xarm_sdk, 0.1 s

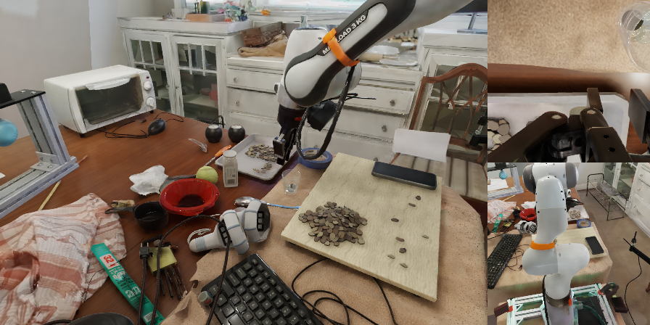R 663 -132 91, 11 -1 -99, 1 100 -1, 27. Camera 382 535 501, 46 -73 -51, -85 -53 0
arm.set_servo_cartesian([663.2, -131.7, 91.1, -179.5, 6.4, 179.2])
arm.set_gripper_position(259)

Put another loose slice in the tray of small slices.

arm.set_servo_cartesian([597.3, -123.6, 99.9, -178.4, 6.3, 178.8])
